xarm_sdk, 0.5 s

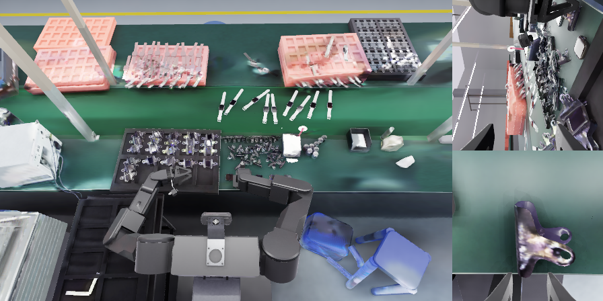R 395 -101 25, -1 0 -100, 1 -100 0, 26. L 421 176 142, 26 -96 -12, -12 9 -99, 45. Camera -86 -47 1352, 47 3 -88, 2 -100 -2
right.set_servo_cartesian([395.0, -101.3, 25.2, 179.8, 0.7, 0.6])
right.set_gripper_position(219)
left.set_servo_cartesian([420.7, 176.2, 142.2, -96.9, -5.1, -164.4])
left.set_gripper_position(381)

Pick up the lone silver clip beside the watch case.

right.set_servo_cartesian([397.0, -99.4, 15.5, 179.6, 0.4, 0.7])
right.set_gripper_position(227)
left.set_servo_cartesian([420.6, 176.1, 142.1, -96.9, -5.1, -164.4])
left.set_gripper_position(384)
